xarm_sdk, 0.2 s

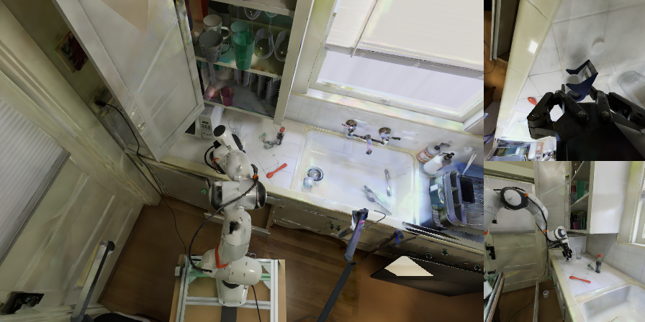R 673 -38 71, 13 -32 -94, 96 29 3, 60. Camera -95 -33 1493, 45 -1 -89, 0 -100 1
arm.set_servo_cartesian([673.3, -37.8, 71.3, 178.2, 20.1, 106.1])
arm.set_gripper_position(570)

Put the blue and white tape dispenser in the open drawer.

arm.set_servo_cartesian([657.8, -36.5, 78.8, 180.2, 19.2, 106.2])
arm.set_gripper_position(185)
